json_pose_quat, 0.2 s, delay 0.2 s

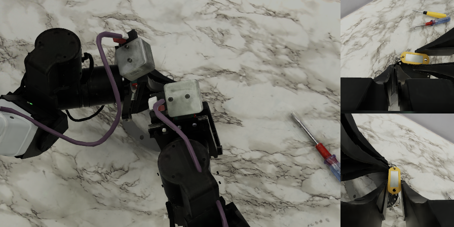R 403 68 109, 89 38 -24, 43 -87 24, 20. L 431 107 101, 56 -81 -17, -82 -57 3, 2. Camera 134 -4 755, 36 14 -92, 37 -93 0
{"right": {"position": [0.403, 0.068, 0.109], "rotation": [0.046, -0.745, -0.252, -0.616], "gripper": 0.020}, "left": {"position": [0.431, 0.107, 0.101], "rotation": [0.308, 0.681, -0.345, 0.568], "gripper": 0.002}}

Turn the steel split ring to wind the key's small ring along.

{"right": {"position": [0.400, 0.067, 0.110], "rotation": [0.046, -0.745, -0.251, -0.616], "gripper": 0.000}, "left": {"position": [0.432, 0.109, 0.100], "rotation": [0.298, 0.685, -0.338, 0.572], "gripper": 0.000}}
